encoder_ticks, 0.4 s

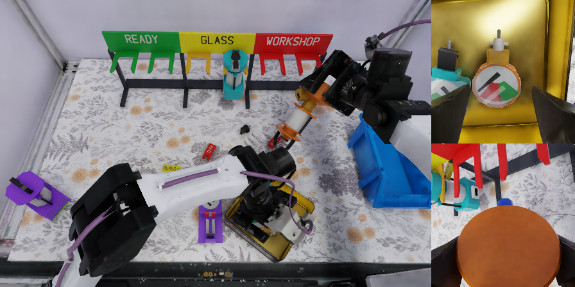R joints 0 91 69 -8 -12 31, 464 -246 207, 85 22 -49, -9 -84 -54, 87. L joints -60 126 97 -51 28 70, 183 -107 36, -33 -37 -87, -74 67 -1, 75. Camera 14 7 708, 50 0 -87, 1 -100 1
2050,3088,2830,1962,1914,2405,87,1361,3481,3153,1463,2371,2841,75

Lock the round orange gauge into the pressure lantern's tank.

2050,3088,2830,1962,1914,2405,47,1364,3480,3172,1438,2375,2846,68
